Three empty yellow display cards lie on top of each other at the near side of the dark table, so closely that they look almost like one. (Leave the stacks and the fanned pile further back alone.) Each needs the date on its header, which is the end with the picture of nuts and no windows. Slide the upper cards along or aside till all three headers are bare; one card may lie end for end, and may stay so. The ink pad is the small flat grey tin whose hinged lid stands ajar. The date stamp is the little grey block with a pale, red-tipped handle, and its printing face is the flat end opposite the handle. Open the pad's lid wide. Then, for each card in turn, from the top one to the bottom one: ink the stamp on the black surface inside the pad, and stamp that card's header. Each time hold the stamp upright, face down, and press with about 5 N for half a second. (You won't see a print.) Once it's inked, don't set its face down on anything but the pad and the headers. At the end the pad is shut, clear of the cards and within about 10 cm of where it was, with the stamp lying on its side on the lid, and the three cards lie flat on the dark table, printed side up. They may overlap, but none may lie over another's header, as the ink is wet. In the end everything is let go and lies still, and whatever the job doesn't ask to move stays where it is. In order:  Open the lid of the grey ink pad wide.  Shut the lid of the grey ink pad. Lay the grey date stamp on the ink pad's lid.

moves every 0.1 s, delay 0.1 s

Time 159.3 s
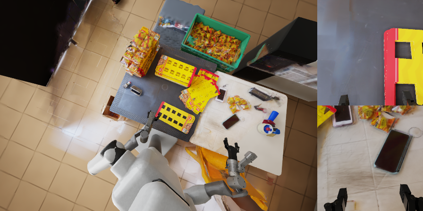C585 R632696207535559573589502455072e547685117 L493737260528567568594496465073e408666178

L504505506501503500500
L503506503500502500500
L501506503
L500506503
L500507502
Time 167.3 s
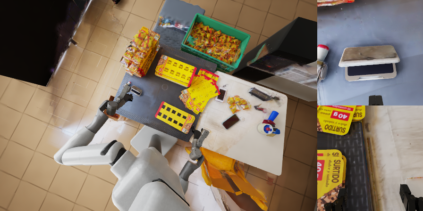C585 R589737227535567566590495458072e526684113 L443723298529582550586500450000e384641201

Re510500495 L500497503e502505499
L502497503
L504497502
L504497501
L504498501
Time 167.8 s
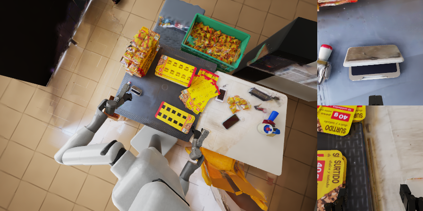C585 R589737227535566566591495458072e528684112 L442723298528582549586500450000e384642201

L504498501
L503498501
L503499500
hold
hold
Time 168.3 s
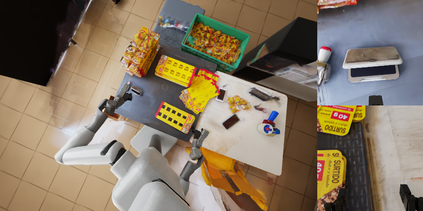C585 R589737227535566566590495458072e528684112 L443722298529582550586500449000e384643201

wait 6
L501505502501500499500
L502511504503500498500
L504521508504500497500
L506528511506500496500
L509522515505500497500
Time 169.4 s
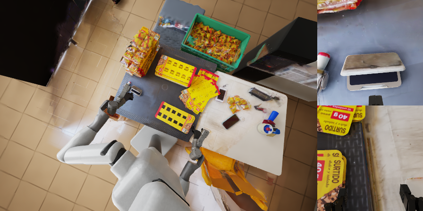C585 R589737227535566566590495458072e528684112 L445729302533576556586500449000e385646203

Re507500497 L511515518502500498500
Re508500497 L514502524
L514496525e507517519
L515494526e508516520
L515495527
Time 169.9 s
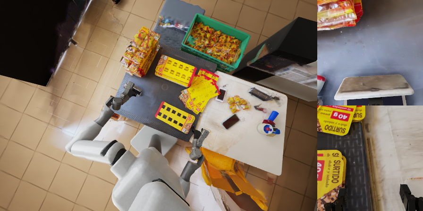C585 R589737227535566566591495458072e530684111 L451731313534575557586500449000e388653212

L515501526
L514506525
L511509519
L508509515
L503503506
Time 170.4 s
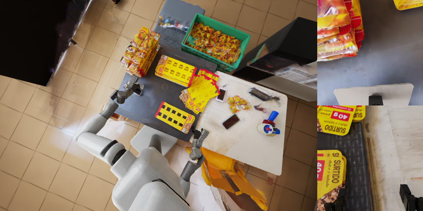C585 R589737227535566566590495458072e530684111 L457734323534574557586500449000e392658220

L498495499
L492484489
Re506500498 L486477481
Re506500498 L488484486
R501502500 L483487488
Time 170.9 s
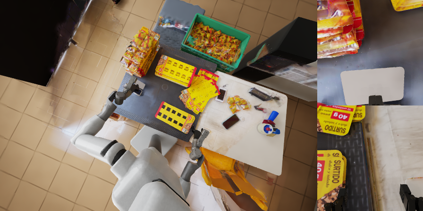C585 R589737227535567566590495458072e531684111 L455728319534574558586500449000e390656217

R502504500499499500500 L475484486
R503504500 L474486487
R505506500500499500500 L470493493499502502514
R505509500500498500500 L465497497498504502514
R505508500 L466499500498503503512e494485496
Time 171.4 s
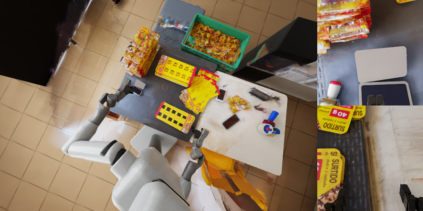C585 R590739227533567566591495460072e533684111 L444722314536575556585499447007e386648210

R504505500 L469503504496507505520
R502505500 L472506506494510505518
R502504500501499500500 L474505508495508505511
R501503500 L480505506496507505518
R501503499 L483504506497507504516
